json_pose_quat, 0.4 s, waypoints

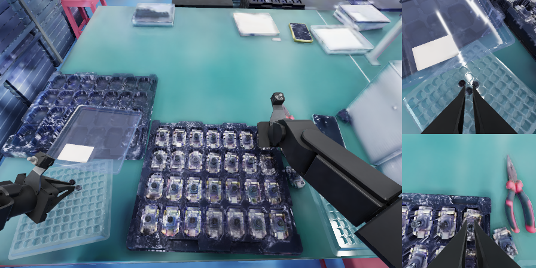R 643 -238 43, 53 -1 -85, 0 -100 1, 12. L 492 302 28, 50 -31 -81, -53 -85 0, 12. Camera 330 -21 518, 55 -4 -83, -2 -100 3
{"right": {"position": [0.643, -0.238, 0.043], "rotation": [0.005, 0.961, 0.003, 0.276], "gripper": 0.012}, "left": {"position": [0.492, 0.302, 0.028], "rotation": [0.084, 0.915, -0.260, 0.297], "gripper": 0.012}}

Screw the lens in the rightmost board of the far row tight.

{"right": {"position": [0.640, -0.229, 0.033], "rotation": [0.041, 0.953, -0.148, 0.261], "gripper": 0.005}, "left": {"position": [0.493, 0.303, 0.029], "rotation": [0.084, 0.915, -0.262, 0.295], "gripper": 0.006}}
